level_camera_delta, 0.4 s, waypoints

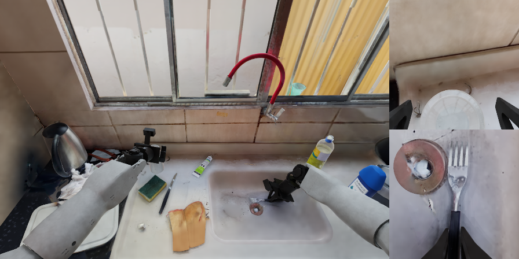R 362 829 484, -42 91 -1, -1 0 100, 13. L -175 621 604, 16 56 81, 98 0 -20, 89. Base. Camera 843, 0 64 77, 100 0 0

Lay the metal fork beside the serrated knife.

R500500500500500500487 L514492485500502498501 B500500500
